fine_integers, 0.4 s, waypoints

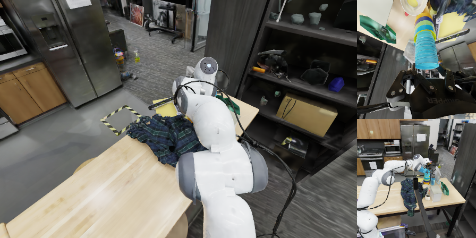R 541 -692 345, 44 -55 -71, 79 62 0, 73. Camera 142 37 904, 40 -56 -73, -80 -59 1
54141,-69172,34496,10505,21572,-4310,7349

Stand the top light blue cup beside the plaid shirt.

54147,-69082,45393,10505,21582,-4293,5972
